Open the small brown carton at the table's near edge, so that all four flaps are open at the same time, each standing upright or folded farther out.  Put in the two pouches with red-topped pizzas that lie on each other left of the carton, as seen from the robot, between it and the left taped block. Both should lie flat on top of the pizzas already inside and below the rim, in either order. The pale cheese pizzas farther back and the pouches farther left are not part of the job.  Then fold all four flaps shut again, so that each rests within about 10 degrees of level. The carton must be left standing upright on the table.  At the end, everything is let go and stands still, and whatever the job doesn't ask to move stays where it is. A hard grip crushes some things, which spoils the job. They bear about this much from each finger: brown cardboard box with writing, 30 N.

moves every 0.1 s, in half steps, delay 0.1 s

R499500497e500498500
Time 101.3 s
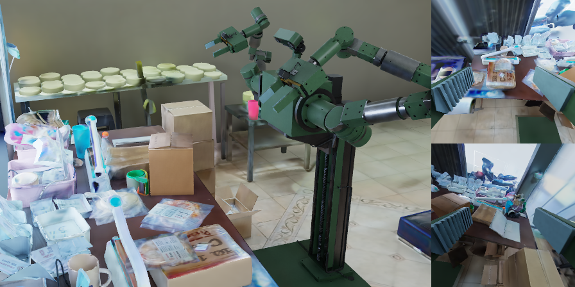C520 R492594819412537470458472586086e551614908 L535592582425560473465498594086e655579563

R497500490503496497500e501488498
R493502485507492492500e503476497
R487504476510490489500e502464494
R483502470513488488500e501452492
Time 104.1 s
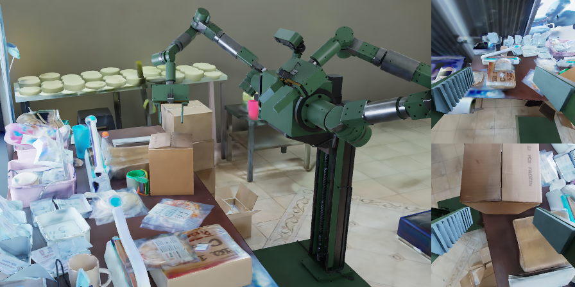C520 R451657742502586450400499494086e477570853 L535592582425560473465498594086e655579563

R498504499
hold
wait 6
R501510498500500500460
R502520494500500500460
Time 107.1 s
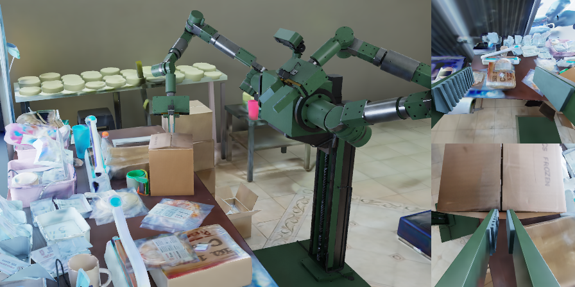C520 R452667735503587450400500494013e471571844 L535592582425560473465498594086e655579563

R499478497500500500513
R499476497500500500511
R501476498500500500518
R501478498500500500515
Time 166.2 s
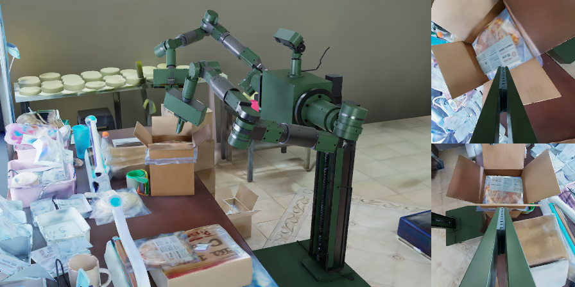C520 R452640751504576435400500493000e487574871 L463649689479589541584538462000e522606593

L497500484505492491500
R499502497 L494500476509490486500
R497502497 L492500474512488485500
L495500485507492492500
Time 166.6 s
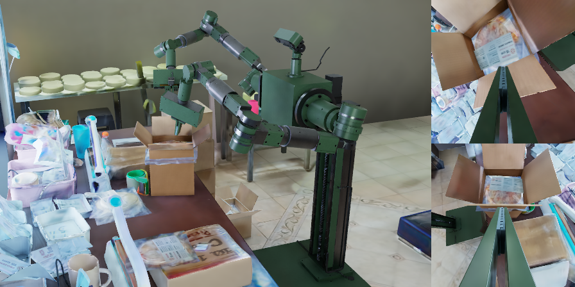C520 R452641751504576435400500493000e487575871 L462649685484588545590532470000e523609591

R499500497501500503500 L495500485505492491500
L494500476509490488500
R499502497e492514504 L492500474511488487500
Re492516505 L497500486507492492500
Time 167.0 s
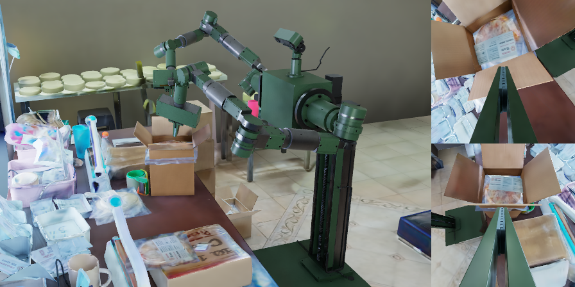C520 R451641750504576435400499493000e486575871 L461649681487586550594527479000e524611588

R501500498 L497502484505492491500
R499502497 L494500476509490486500
L492500474512488485500
L497500484507492492500
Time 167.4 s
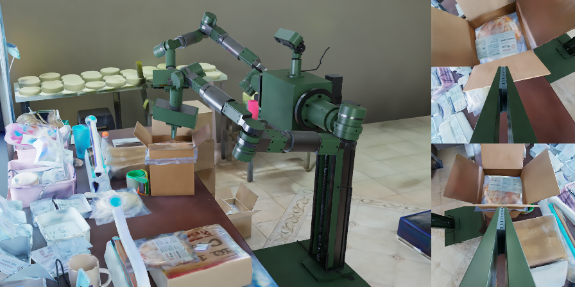C520 R451641750503576435400499494000e485577871 L460649677491583554597519487000e525614586

R499502497 L497500484505492491500
L493500478509490486500
R499502497 L492500474512488485500
L495500485505492491500
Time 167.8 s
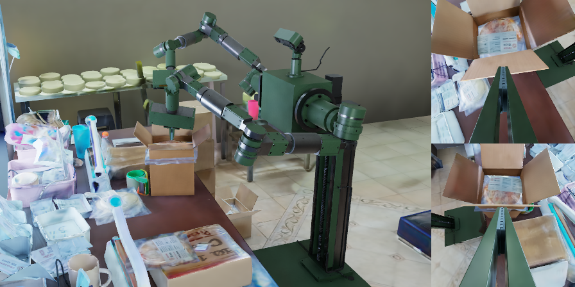C520 R451641750503576435400499494000e485577871 L459649673494581559599512495000e526616584

L495500485505492491500
R499502497 L494500476511490487500
R499502496 L492500474511488487500
L495500485505492491500
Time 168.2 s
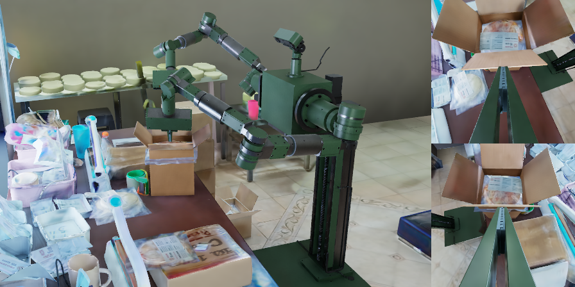C520 R451641750503576436400499494000e485577871 L457649669496577564600503503000e527618582

R500512500 L499512496
R499524502 L501524496
R499528504 L499528496
R499528502 L501528498
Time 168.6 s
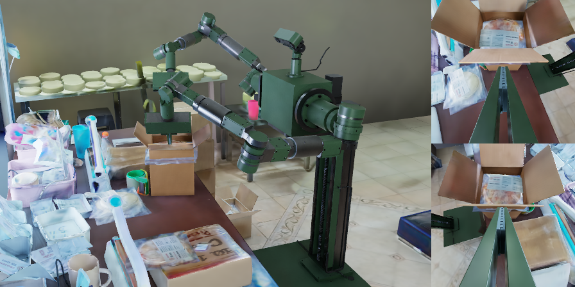C520 R451644749503576436400499494000e484577870 L457652667497576565600500505000e527621581

R499528502 L501528498
R499522502 L501522498
R500522500 L500522500
R499526497 L499526502
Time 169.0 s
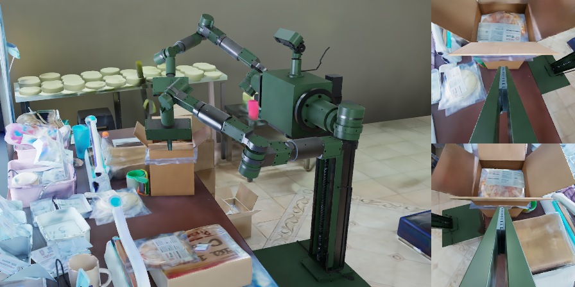C520 R451649750503576436400499494000e483579870 L457657667497576565600500505000e528624580

R499528497 L499528502
R501528498 L501528503
R501530498 L501528503
R501528498 L499526502
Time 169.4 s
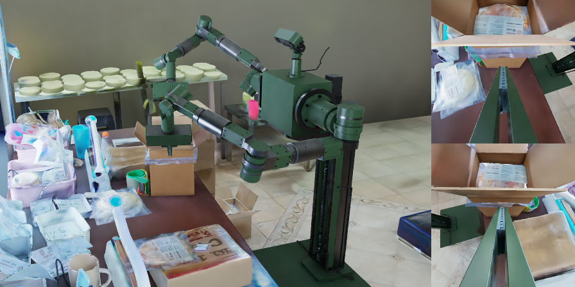C520 R451655749503576436400499494000e481581870 L457663667497576565600500505000e528627580

R500512487 L500514513
R501500475 L500502523
R502498471 L499496527
R502498471 L499496527
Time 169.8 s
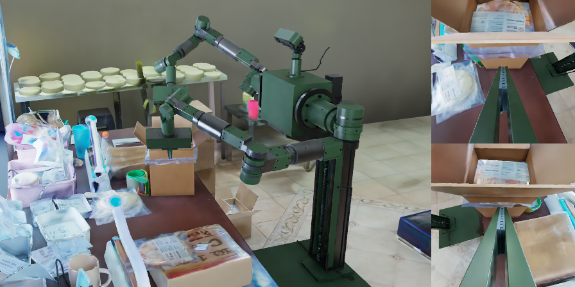C520 R451658746503577436400499493000e479581868 L457666670497576565600500505000e527629581

R503500475 L497498526
R501498485 L498490523
R501496492 L499482521
R500496494 L499480521
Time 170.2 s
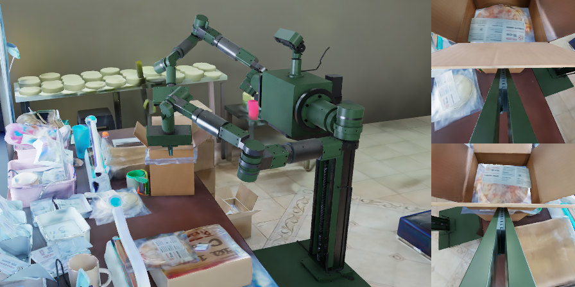C520 R452658742504577436400499493000e477579864 L457665676497576565600500505000e525628584

R500496494 L499482521
R499496496 L499482519
R499496496 L499482519
R500496494 L499482521
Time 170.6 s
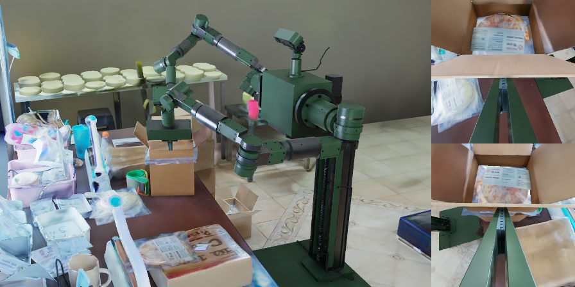C520 R452657741504577436400499493000e477579863 L457661680497576565600500505000e523625586

R500496494 L499480521
R499496496 L499480521
R499494496 L499482521
R501498485 L498490523
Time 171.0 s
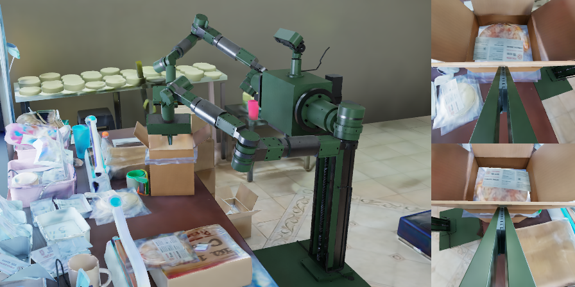C520 R452656740504577436400499493000e476578862 L456657684497576565600500505000e522623590

R503500475 L499498525e493486512
R502502471 L499500527
R502502471 L499500527
R502502471 L500500530
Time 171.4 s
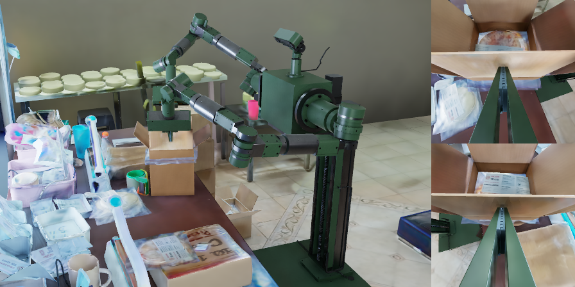C520 R452656735503577436400499493000e475576858 L456656690497576565600500505000e520620593

R502502471 L499500527
R501506473 L497506526
R503510475 L497510525
R502512477 L500510523
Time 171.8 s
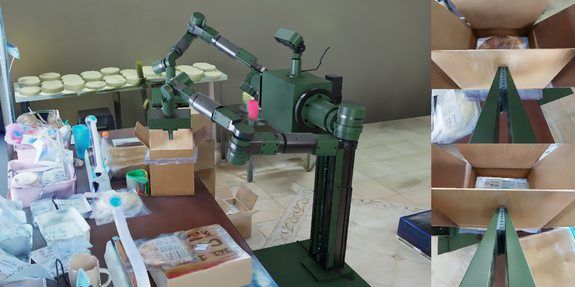C520 R452656730503577436400499493000e472575852 L456656696497576565600500505000e518620597

R502510477 L501510522
R501510479 L499510521
R501510481 L498508516
R502506488 L500504511
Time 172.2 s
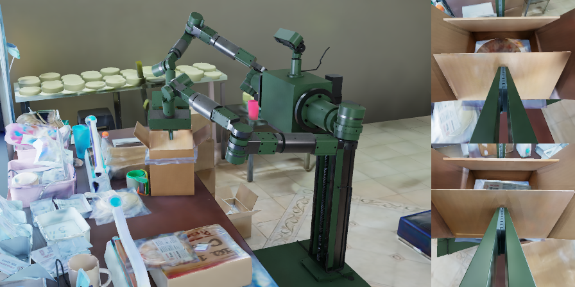C520 R453658725504576436400499493000e470574847 L456658700497576565600500505000e517620599

R501506492 L499506508
R500510489 L498510510
R500510489 L500510511
R501508492 L501508509
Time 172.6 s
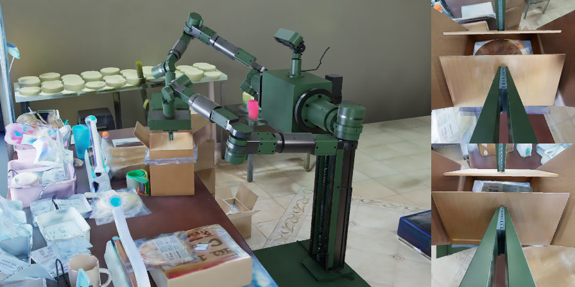C520 R453660723504576436400499493000e469575845 L456660702497576565600500505000e517621601

R501508492 L499508508
R501508492 L499508508
R500506494 L500506506
R500506494 L499504504
